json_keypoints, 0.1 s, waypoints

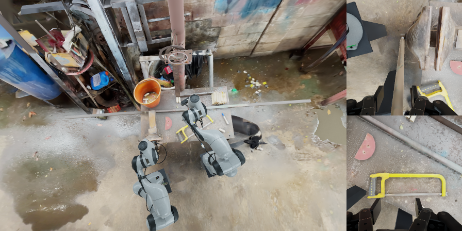R 420 -239 359, 1 2 -100, 21 -98 -2, 60. L 223 150 339, -4 -13 -99, 97 -26 0, 49. Camera 4 -6 1889, 29 -5 -96, -34 -94 -6
{"right": {"points": [419.1, -241.5, 479.1, 411.8, -199.7, 360.0, 428.5, -277.8, 358.3]}, "left": {"points": [227.4, 165.6, 458.3, 256.6, 140.7, 339.4, 189.5, 158.8, 339.4]}}

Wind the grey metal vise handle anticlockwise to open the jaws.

{"right": {"points": [429.0, -244.3, 479.3, 421.2, -205.8, 359.1, 436.4, -284.3, 359.6]}, "left": {"points": [226.4, 153.9, 452.4, 257.2, 130.7, 333.6, 189.6, 147.3, 333.2]}}
